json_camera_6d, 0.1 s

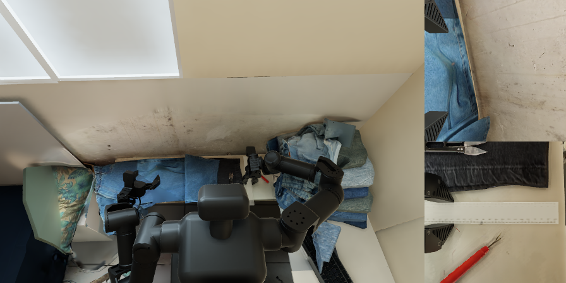R 216 237 1318, -1 53 85, 100 -1 2, 33. L -336 168 1203, 17 -38 91, 98 18 -11, 108. Camera 1251, 1 -53 -84
{"right": {"position": [0.216, 0.237, 1.318], "rotation": [-0.020, -0.848, 0.529, 1.000, -0.012, 0.019], "gripper": 0.033}, "left": {"position": [-0.336, 0.168, 1.203], "rotation": [0.124, -0.908, -0.400, 0.977, 0.182, -0.110], "gripper": 0.108}}

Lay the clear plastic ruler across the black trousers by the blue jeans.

{"right": {"position": [0.216, 0.237, 1.318], "rotation": [-0.020, -0.849, 0.528, 1.000, -0.012, 0.019], "gripper": 0.024}, "left": {"position": [-0.336, 0.168, 1.203], "rotation": [0.124, -0.908, -0.400, 0.977, 0.182, -0.110], "gripper": 0.108}}
